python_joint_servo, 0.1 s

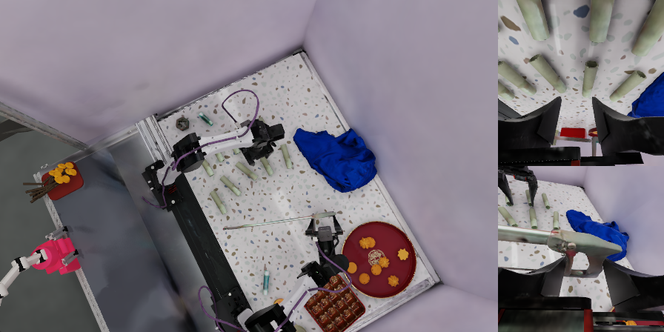R joints 3 104 60 29 -57 -30, 460 -146 174, 48 87 -14, 86 -42 30, 70. L joints -13 122 104 -75 2 -101, 386 173 79, -7 -3 -100, 100 -2 -7, 58. Camera 219 -13 1434, 9 13 -99, 84 -54 0
right.servo_j([0.057, 1.810, 1.043, 0.502, -0.994, -0.531])
right.gripper.move(0.070)
left.servo_j([-0.223, 2.136, 1.813, -1.310, 0.040, -1.771])
left.gripper.move(0.058)

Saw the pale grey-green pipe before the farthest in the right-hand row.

right.gripper.move(0.030)
left.servo_j([-0.224, 2.174, 1.847, -1.238, -0.002, -1.718])
